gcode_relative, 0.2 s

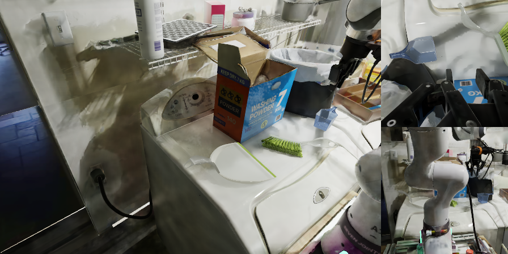R 298 -297 227, 12 -6 -99, 6 100 -5, 34. Camera 9 529 559, 66 -47 -58, -58 -81 0

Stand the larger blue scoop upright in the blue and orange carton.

G91 G1 X1.8 Y-14.7 Z-25.9 A-2.2 B-2.2 C2.6 S34.0
